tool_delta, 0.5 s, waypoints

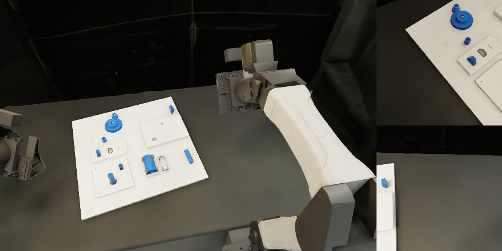R 135 512 487, -13 71 70, 98 0 18, 74. L -410 570 337, 20 74 64, 95 1 -30, 74. Camera 716, 0 77 64, 100 0 0

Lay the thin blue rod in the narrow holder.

R408397557509439483454 L500500500
